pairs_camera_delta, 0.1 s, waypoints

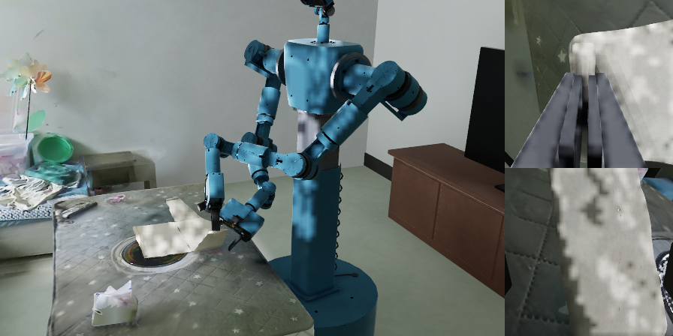R -103 240 1704, -55 55 -63, -82 -52 26, 72. L -113 184 1582, 7 92 -38, -18 39 90, 3. Base. Camera 877, 0 -94 -34

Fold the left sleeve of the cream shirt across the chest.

R: position x=-20 y=+3 z=-4 rotation rx=-0.1 ry=+0.8 rz=-0.1 | L: position x=-3 y=-9 z=+5 grip=-3 | base forward=+0 left=+0 turn_left=-0.1
